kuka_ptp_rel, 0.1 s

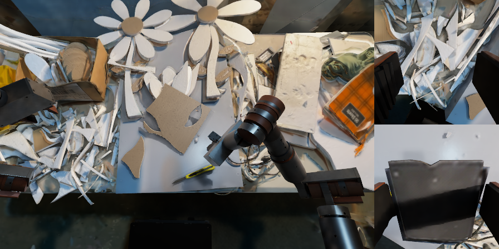R joints -19 72 55 -81 56 125 5, 618 -191 132, 8 7 -99, 74 -67 1, 65. L joints -166 -78 118 -80 -43 138 -77, 683 357 263, 12 7 -99, 50 -87 0, 54. Torso joints 371. Base. Camera 500 -74 783, 29 -1 -96, 2 -100 1

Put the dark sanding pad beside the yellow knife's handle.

R: PTP_REL {A1 -0.42, A2 -1.26, A3 -2.64, A4 -4.50, A5 4.34, A6 0.24, A7 4.81}
R: GRIP(54.3)
L: GRIP(53.2)
